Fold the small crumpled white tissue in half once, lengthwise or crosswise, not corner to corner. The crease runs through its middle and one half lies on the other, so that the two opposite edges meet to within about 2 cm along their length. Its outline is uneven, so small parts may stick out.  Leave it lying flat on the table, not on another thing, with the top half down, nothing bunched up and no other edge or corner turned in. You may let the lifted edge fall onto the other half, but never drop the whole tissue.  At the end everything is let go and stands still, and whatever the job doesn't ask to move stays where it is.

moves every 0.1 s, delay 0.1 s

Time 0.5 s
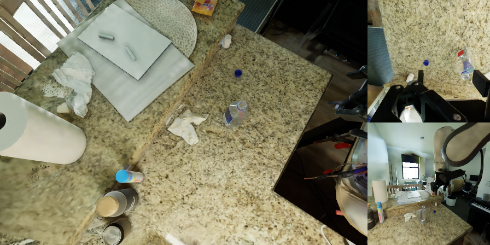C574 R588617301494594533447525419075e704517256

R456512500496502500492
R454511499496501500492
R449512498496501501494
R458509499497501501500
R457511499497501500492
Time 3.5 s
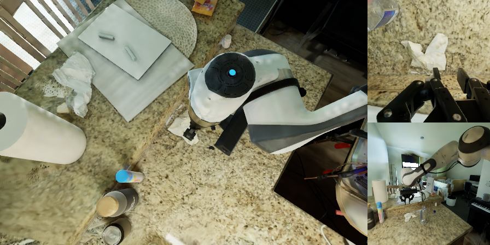C574 R509660292493600505445501417033e625551300

R476533503501501500500
R475535504
R478531504
R480529504
R481524504
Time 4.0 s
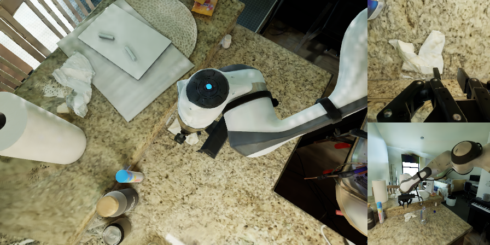C574 R503673292493600504444500417033e619562299

R483520504
R485517505502500500500
R487515505
R489512505
R491510505
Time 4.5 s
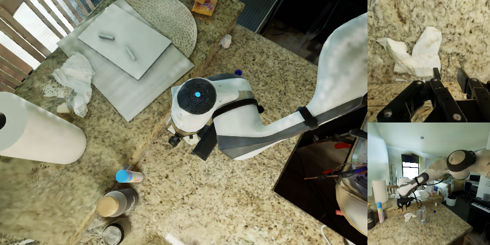C574 R499680291493600503443499418033e615571298

R492509505
R493508505
R494508506
R496506506
R498503506
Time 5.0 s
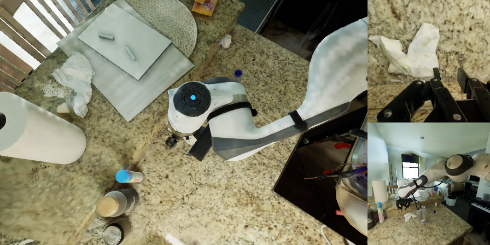C574 R496684291492600503443498418033e614576297

R499501506
R500499506502499499500
R500499506502499499500
R501499505502499499500
R501499505
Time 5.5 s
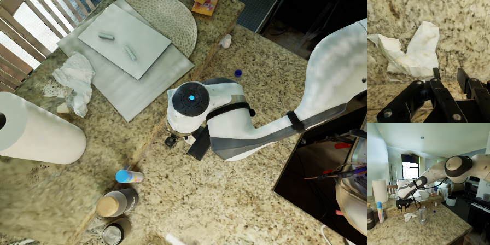C574 R496685292492600503443498418033e613577297

R501500503
hold
hold
hold
hold
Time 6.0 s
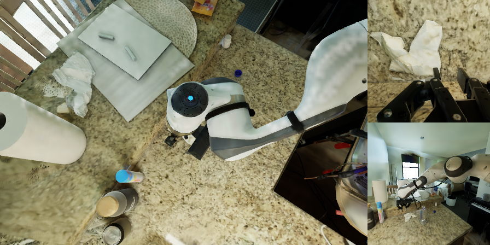C574 R496684293493600505444500417033e613577296

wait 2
R500510501
R500521501
R500533502
R498539502500501500500
R496538501
R493529500
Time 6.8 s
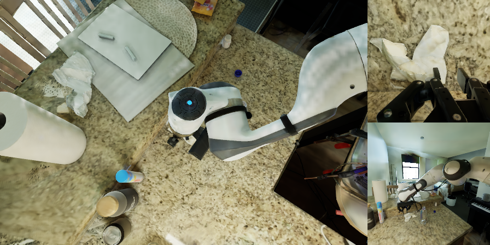C574 R498693294496600506443502418033e612582296

R491523499499501503500
R491517500499500503500
R491515500499500503500
R491513500499500503500
R492509499499500503500
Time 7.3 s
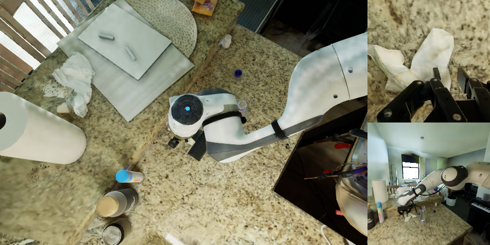C574 R498701294496600506443502418033e611589295

R493509499499500503500
R493509499499500503500
R493510499499500503500
R493511499499500503500
R494510499499500503500
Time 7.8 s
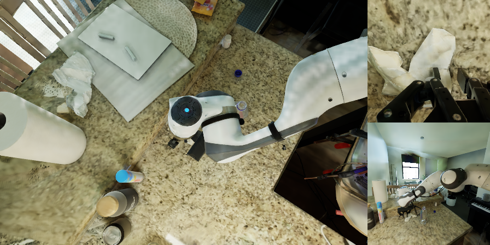C574 R497704294496600506442502418033e611592294

R495509499499500503466
R496508499499500503466
R496508499499500503469
R496507498499500503480
R496506498499500503490
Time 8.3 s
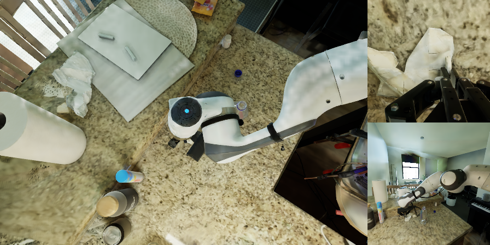C574 R497705294495600506442502418009e611593294

R497503499499500502492
R499503499499500501492
R500503499499500500492
R501503499
R501503499
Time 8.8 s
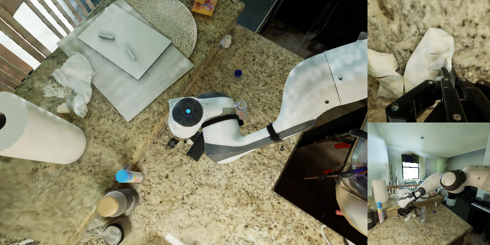C574 R496706294493600505443501418008e611594294

R501503499
R501502499
R501502499
R501502499
R501502499
R501502499
R501502499
R501502499
R501502499
R501502499
R501495497
R501487496
R500474494
R501461491
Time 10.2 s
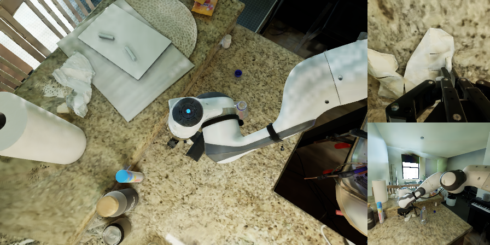C574 R496705294493600505443500418008e611593294

R500446488
R502436487
R505429486500500497492
R509426485500500496492
R511425485499500495492
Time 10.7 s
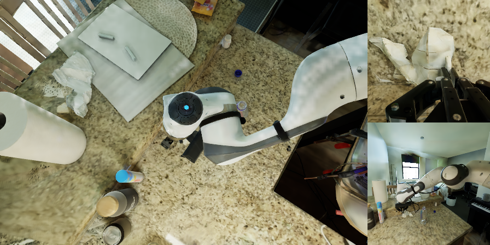C574 R490690291489599505444498417008e611586293

R512425485499501495492
R514445489499501495492
R516465492499501495492
R517482495499501495492
R517491496499501495492
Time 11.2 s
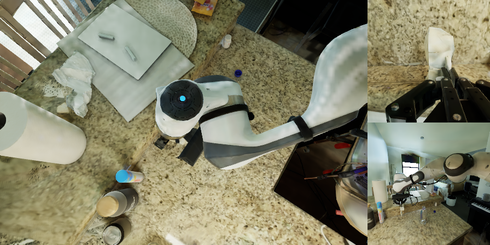C574 R489671288489599506444498417008e613575292

R516493497499501495492
R515491497499501495492
R512489498499501496492
R509489499
R506492500
